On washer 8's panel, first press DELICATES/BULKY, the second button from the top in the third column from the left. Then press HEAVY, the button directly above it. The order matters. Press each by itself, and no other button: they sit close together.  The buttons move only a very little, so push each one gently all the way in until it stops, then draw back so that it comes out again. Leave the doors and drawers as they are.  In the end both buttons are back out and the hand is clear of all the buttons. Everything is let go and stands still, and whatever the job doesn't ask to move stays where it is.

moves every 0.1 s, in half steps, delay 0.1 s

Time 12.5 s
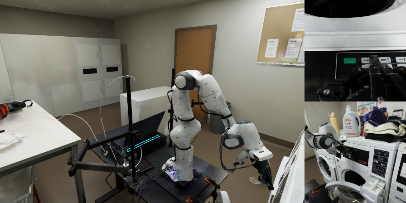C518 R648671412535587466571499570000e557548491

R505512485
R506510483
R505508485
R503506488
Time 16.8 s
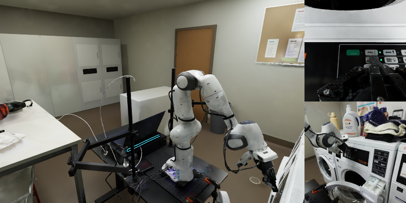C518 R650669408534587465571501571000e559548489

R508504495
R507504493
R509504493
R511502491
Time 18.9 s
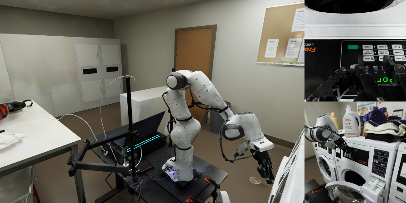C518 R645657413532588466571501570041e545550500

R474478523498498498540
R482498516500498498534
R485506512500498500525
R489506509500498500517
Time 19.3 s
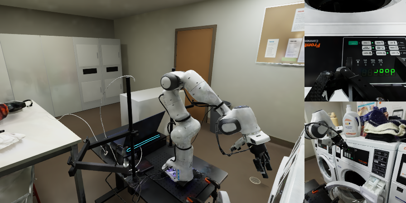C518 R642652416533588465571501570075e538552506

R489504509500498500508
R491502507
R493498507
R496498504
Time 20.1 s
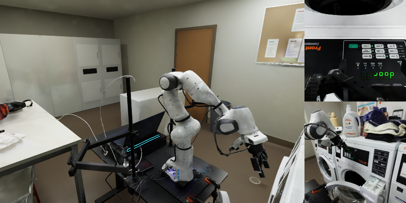C518 R641653417533588465571501571088e536553507

hold
hold
hold
hold
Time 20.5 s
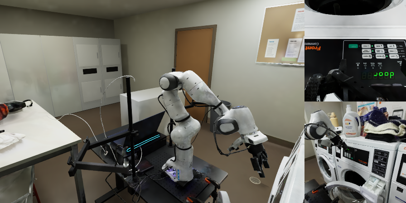C518 R641653417533588465571501571088e536553507

hold
hold
hold
hold
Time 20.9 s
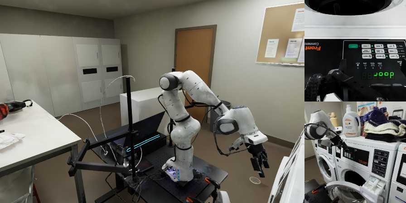C518 R641653417533588465571501571088e536553507

hold
hold
hold
hold
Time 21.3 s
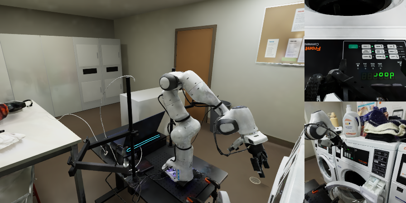C518 R641653417533588466571501571088e536553507

done
